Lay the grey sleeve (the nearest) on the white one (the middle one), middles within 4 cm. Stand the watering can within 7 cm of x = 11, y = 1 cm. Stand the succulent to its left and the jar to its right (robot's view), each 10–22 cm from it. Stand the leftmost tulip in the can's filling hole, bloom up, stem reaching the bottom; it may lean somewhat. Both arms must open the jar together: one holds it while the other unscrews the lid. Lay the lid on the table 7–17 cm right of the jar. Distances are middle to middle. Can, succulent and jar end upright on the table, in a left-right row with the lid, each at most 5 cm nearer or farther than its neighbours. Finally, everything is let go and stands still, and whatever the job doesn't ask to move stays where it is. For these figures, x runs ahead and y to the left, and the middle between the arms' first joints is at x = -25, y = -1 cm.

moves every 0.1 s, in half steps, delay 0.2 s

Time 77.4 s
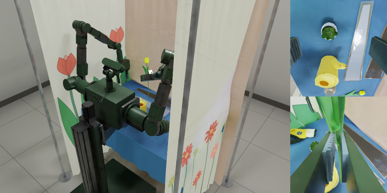C534 R497733664470555578594507532007e540638549 L453761701508599493564500577086e399636662

R462480483508486501494e482492486
R487492494e493498495
hold
hold
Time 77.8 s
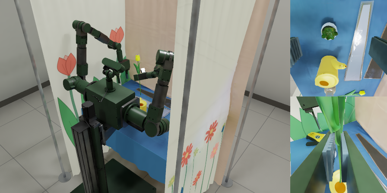C534 R487728660460550577590504544007e534635545 L453761701508599493564500577086e399636662

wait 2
R500512500
R500524500498500500494
R500530500
R500530500
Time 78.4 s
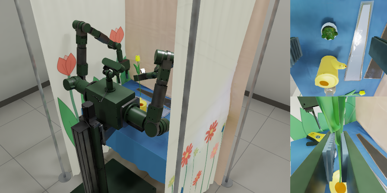C534 R486730660460550577590504544007e531635547 L453761701508599493564500577086e399636662

R500530498
R500528498498500500494
R500528500
R500522500
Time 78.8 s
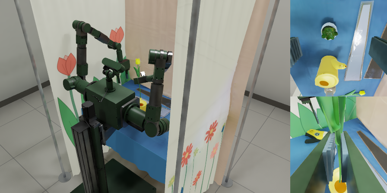C534 R487736660460551576590504544007e524636551 L453761701508599493564500577086e399636662

R500524500498500498495
R500526500e498506520
R500528498e503508523
R500528498
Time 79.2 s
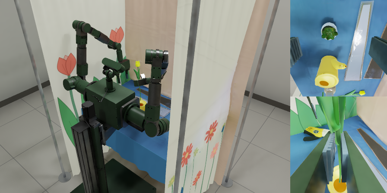C534 R486741660460551576589503545007e520637555 L453761701508599493564500577086e399636662

R500528498498500502495
R500528498
R502528498
R500522498e516510518
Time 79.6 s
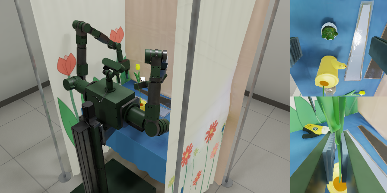C534 R487747660460552576589504544007e520639561 L453761701508599493564500577086e399636662

R500522498e522510519
R502526498
R502530496
R500528496
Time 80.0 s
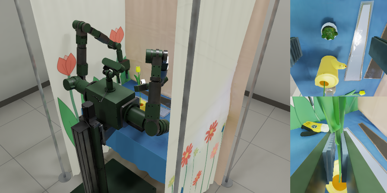C534 R487752659460552576589504544007e521641566 L453761701508599493564500577086e399636662

R500528496e525516525
R502528498e537516525
R502528498
R500522498
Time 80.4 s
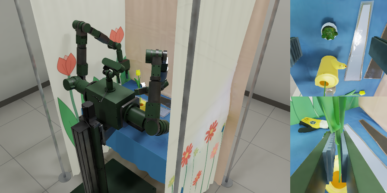C534 R488758659460552576590504544007e522644571 L453761701508599493564500577086e399636662

R500522496e526514519
R502526496e536518523
R502528498
R498528498
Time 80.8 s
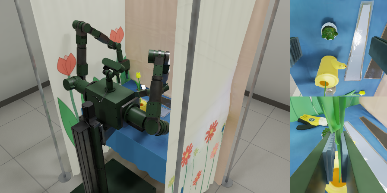C534 R488763658460552576589504544007e525648576 L453761701508599493564500577086e399636662

R500530496e527522526
R502528496e537524525
R500528496
R500522498
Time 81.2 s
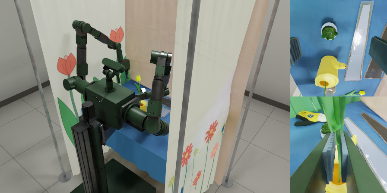C534 R488770658460552576590504544007e529652582 L453761701508599493564500577086e399636662

R500514498e525514511
R500510500e533514506
R500510500
R500510500
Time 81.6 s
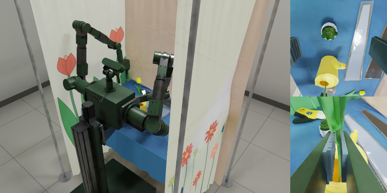C534 R488773657460552576590504544007e533656585 L453761701508599493564500577086e399636662

R500506500498500500529
R500502500500500500529e512502499
R500500500500500500516e512502499
hold
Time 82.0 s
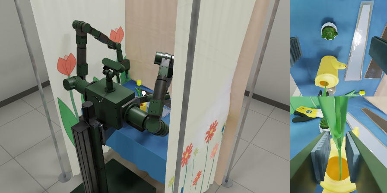C534 R488775657460552575589504545035e535657586 L453761701508599493564500577086e399636662

hold
hold
R505492491500500500518
R510486483500500500518
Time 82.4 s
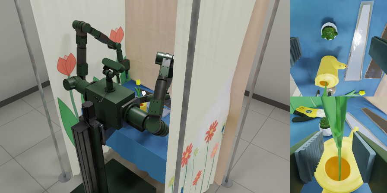C534 R488775657460553575590504544035e536657586 L453761701508599493564500577086e399636662

R510486481
R511486479
R511484479e525490477
R510484481e525490477
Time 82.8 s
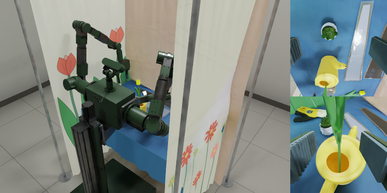C534 R490772653460553575590505544053e538655582 L453761701508599493564500577086e399636662

R512486481500502500517
R512486481500500500517
R510486481500500500505
R511484479
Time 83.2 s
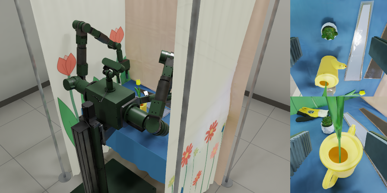C534 R492769649460553575590505544070e541652577 L453761701508599493564500577086e399636662

R513484479
R512486481
R505492491
hold
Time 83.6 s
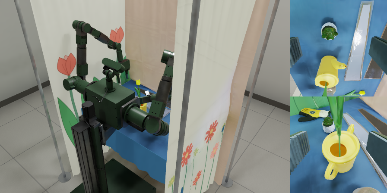C534 R495766644461552575590505544070e544649573 L453761701508599493564500577086e399636662

hold
hold
hold
hold
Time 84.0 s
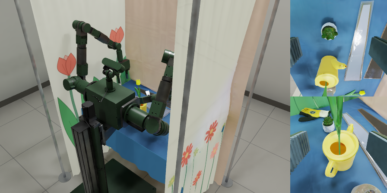C534 R495766644461553575590505544070e544649571 L453761701508599493564500577086e399636662

hold
hold
hold
hold
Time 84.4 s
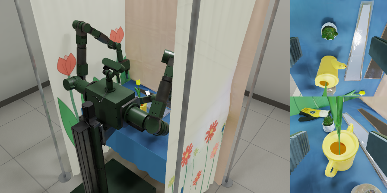C534 R495766644461553575590505544070e544649571 L453761701508599493564500577086e399636662

hold
hold
hold
hold
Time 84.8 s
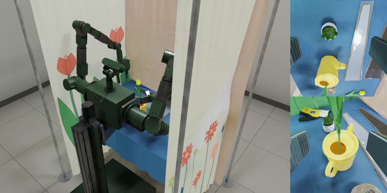C534 R495766644461553575590505544070e544649571 L453761701508599493564500577086e399636662

done
